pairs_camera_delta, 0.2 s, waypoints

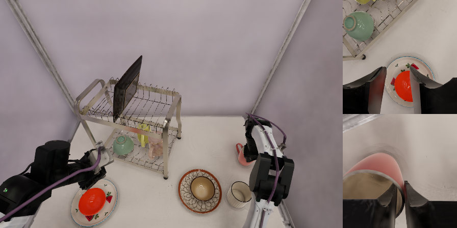R 396 231 870, 39 74 55, -35 67 -65, 7. L -245 199 611, 52 5 85, 53 77 -36, 32. Camera 877, 0 -69 -72

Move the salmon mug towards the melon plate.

R: position x=-1 y=+0 z=-2 rotation rx=-0.5 ry=-0.3 rz=+0.3 grip=-7 | L: grip=+1
